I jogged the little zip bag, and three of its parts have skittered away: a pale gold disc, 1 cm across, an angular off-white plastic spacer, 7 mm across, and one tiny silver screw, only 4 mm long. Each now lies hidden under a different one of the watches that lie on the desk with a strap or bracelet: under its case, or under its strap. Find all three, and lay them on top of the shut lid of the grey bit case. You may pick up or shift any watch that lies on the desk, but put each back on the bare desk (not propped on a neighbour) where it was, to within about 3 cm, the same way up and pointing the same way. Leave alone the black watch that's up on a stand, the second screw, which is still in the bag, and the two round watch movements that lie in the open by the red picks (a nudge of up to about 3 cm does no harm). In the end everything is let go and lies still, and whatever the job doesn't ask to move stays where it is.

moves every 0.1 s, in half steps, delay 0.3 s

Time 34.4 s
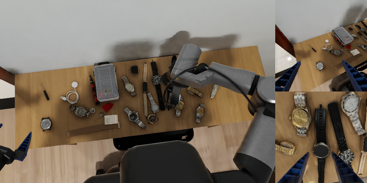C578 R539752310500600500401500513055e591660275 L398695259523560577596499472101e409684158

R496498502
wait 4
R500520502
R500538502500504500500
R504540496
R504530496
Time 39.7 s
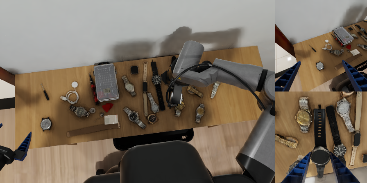C578 R539750309500600501401499512045e590652276 L398695259523560577596499472101e409684158

R500526500
R500524498e502522496
R500514498500500502514e504518496
R500506498500500502509
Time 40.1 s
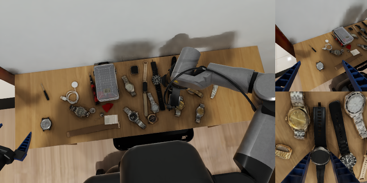C578 R539757309500600501401500512045e589657276 L398695259523560577596499472101e409684158

hold
hold
hold
hold
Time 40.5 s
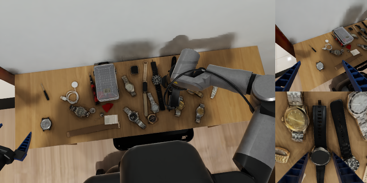C578 R539759309499600501401499512054e590658276 L398695259523560577596499472101e409684158

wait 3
R500474500
R500448500
R483430513500494500500
R466424520500488500500
R439472536502476500500
R422524544502468498500
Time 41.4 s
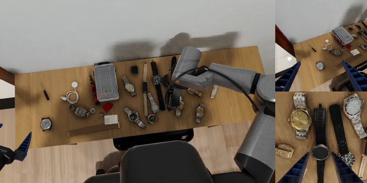C578 R538750309499600500400499510054e588656277 L398695259523560577596499472101e409684158

R435538531498474498500
R456526523498482498500
R479512510500494498500
R494504500
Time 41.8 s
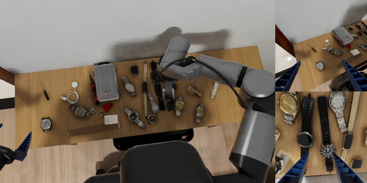C578 R525750316499600500401499490054e579656280 L398695259523560577596499472101e409684158

hold
hold
R502516500
R502532500
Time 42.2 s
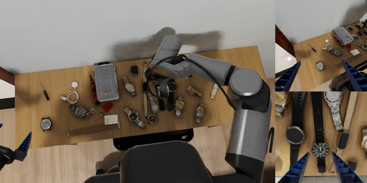C578 R522751318500600500401500487054e573659282 L398695259523560577596499472101e409684158

R500538498
R500534496
R500520498500500500480
R500508498500500500480
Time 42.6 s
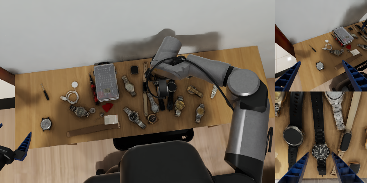C578 R522756318500600501401500487054e573660282 L398695259523560577596499472101e409684158

R500502498500500500490
R500502498498500500491
R500502498498500500491
hold
